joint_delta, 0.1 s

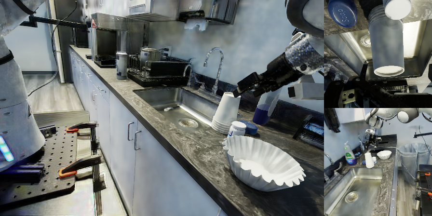R joints 0 50 -42 -71 63 82 -132, 668 -154 162, 3 65 -76, -100 6 2, 87. Camera 194 -481 300, 43 81 -40, 90 -42 11

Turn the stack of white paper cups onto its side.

R473525515551509479493500
